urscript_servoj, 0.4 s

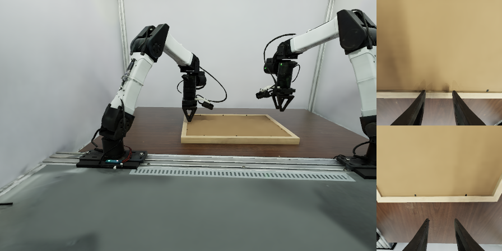R joints 27 114 96 -72 0 -65, 336 -226 101, 0 0 -100, 100 4 0, 44. L joints -33 123 98 -66 1 53, 339 181 45, -4 1 -100, -100 -8 4, 48. Camera -560 130 303, 95 6 -31, 6 -100 0
servoj([0.4740, 1.9890, 1.6742, -1.2593, -0.0060, -1.1379]) # right
rq_move(136) # right
servoj([-0.5715, 2.1521, 1.7036, -1.1551, 0.0112, 0.9237]) # left
rq_move(125) # left

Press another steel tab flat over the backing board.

rq_move(138) # right
servoj([-0.5724, 2.1704, 1.6784, -1.1274, 0.0087, 0.9227]) # left
rq_move(123) # left
